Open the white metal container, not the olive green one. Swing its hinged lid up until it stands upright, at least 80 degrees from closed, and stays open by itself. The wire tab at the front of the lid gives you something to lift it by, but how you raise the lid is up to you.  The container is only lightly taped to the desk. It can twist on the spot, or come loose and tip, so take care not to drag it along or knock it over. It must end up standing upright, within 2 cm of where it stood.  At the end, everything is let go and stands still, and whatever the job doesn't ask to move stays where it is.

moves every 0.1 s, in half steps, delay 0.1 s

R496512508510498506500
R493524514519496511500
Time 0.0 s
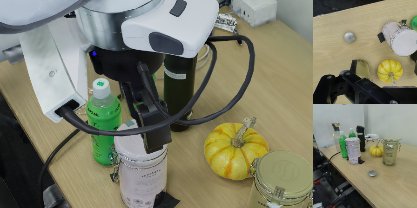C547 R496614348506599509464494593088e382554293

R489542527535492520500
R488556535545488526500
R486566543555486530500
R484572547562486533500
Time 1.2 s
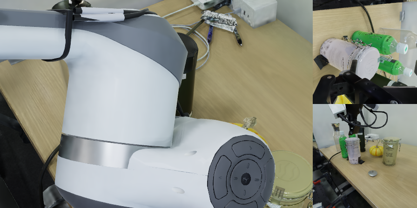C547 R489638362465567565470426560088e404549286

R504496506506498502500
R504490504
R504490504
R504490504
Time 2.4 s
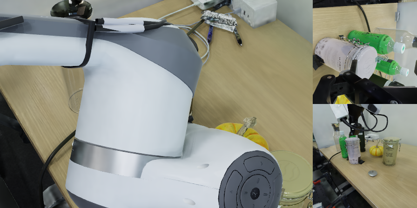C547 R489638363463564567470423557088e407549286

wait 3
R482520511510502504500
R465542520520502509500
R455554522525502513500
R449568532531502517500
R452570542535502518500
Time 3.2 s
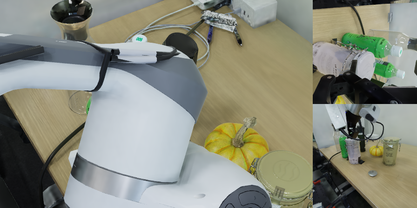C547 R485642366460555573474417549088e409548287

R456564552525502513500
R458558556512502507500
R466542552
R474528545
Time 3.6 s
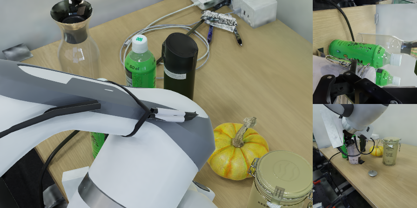C547 R479650373457541580481409537088e417547289

R483514531
R491506518
R496498510
R498492506
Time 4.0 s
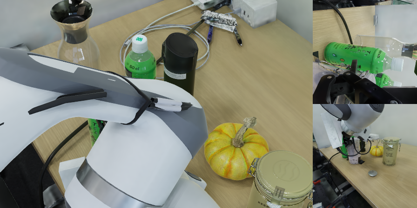C547 R477651377456541580481409536088e419546291

R502484506
R504474508e471506481
R510464508496506500500
R512456507496506500500
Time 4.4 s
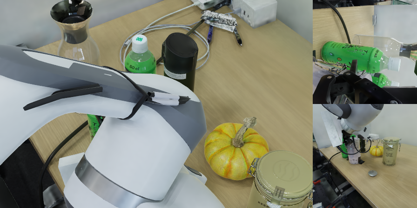C547 R477649378456541580480409536088e418547290

R516446509
R521440511
R531436515
R539434518
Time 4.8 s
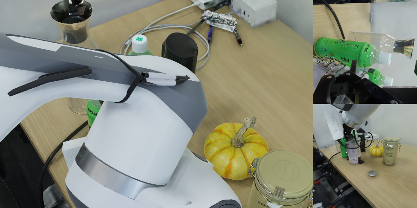C547 R479643380457541580480409536088e416547289

R549438524
R555444532
R562456539
R566468543
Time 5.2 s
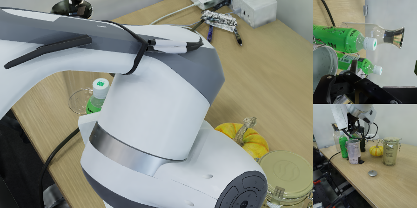C547 R486633383458541581479409535088e417547289

R568486543494500504500
R570498539494500504500
R564508533494500504500
R557514527494500502500
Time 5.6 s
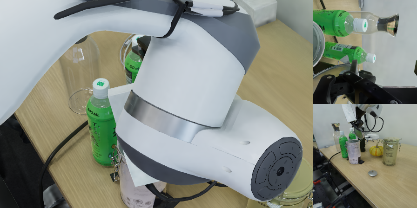C547 R495628390458540581480409535088e423545296

R545516520
R535516514
R524512509
R516510503
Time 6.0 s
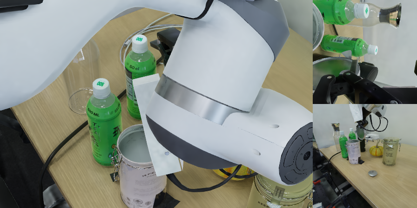C547 R502629393458541581480409536088e429544305

R504504494
R491500484
R496476462
R503452440
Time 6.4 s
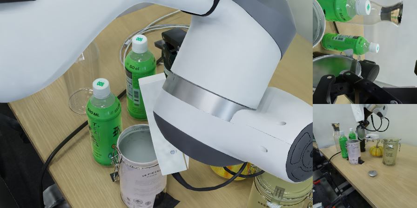C547 R503630393458542580480409537088e430544306

R516430419
R526416411
R523428425
R513450443494502502500
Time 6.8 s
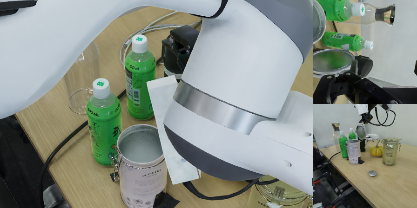C547 R507621384458541581479409535088e428544303

R503476468494500504500
R493494482492500504500
R491504488492500504500
R492506490492500504500
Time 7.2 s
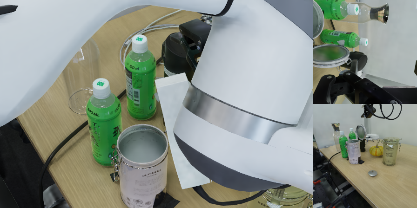C547 R509615380458540582479408534088e427544300

R492506490492500502500
R492506490492500502500
R494504492494500502500
R496500496
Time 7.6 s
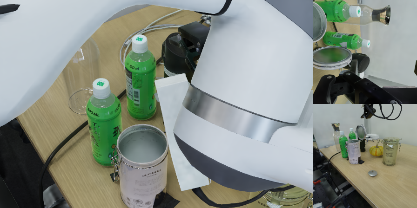C547 R508616379458542580480409537088e427544300

R496496498
R498496500
hold
hold
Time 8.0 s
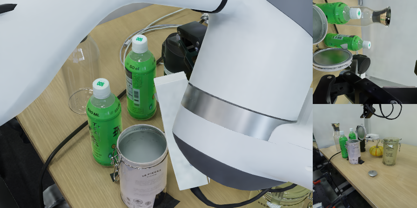C547 R507616379457542580481409538088e426544299

hold
R500504500
R500504502
R500504502
R500504502
R500504500
R502504500
R502504500
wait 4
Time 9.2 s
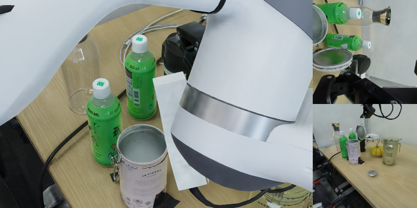C547 R507616378458542580481409538088e426544299

hold
hold
hold
hold
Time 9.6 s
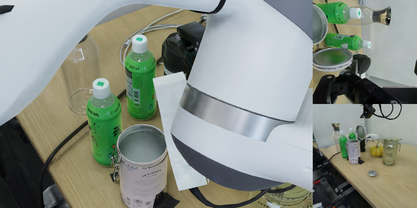C547 R507616378458543580481409538088e426544299

done
